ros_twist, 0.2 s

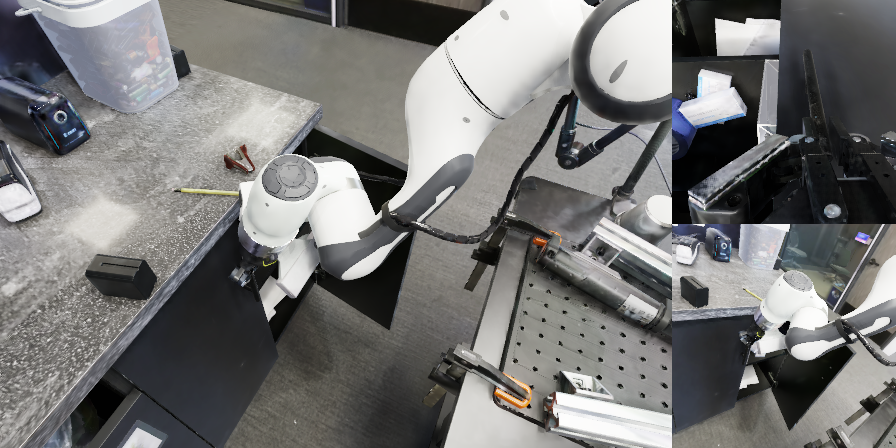R 757 94 -147, 37 1 -93, -2 100 0, 12. Camera 400 382 535, 30 -54 -79, -87 -49 0

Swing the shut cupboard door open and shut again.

twist: {linear: {x: 0.003, y: -0.001, z: 0.000}, angular: {x: 0.02, y: 0.00, z: 0.00}}
gripper: {position: 0.000}
